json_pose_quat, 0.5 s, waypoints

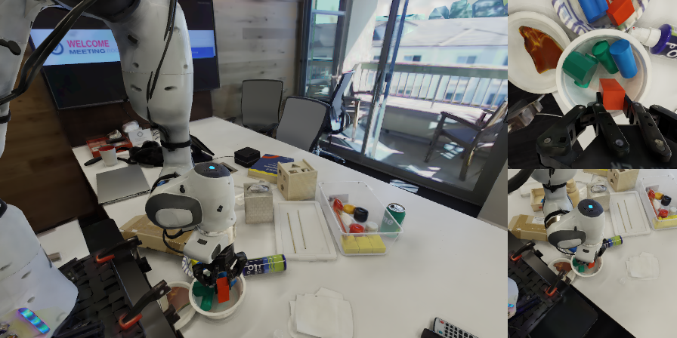R 346 -125 88, -2 0 -100, 94 -35 -2, 32. Camera 134 -514 655, 58 68 -46, 75 -66 -2
{"arm": {"position": [0.346, -0.125, 0.088], "rotation": [0.008, -0.820, -0.572, 0.009], "gripper": 0.032}}

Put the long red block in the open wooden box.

{"arm": {"position": [0.353, -0.008, 0.208], "rotation": [-0.003, -0.739, -0.673, -0.003], "gripper": 0.000}}
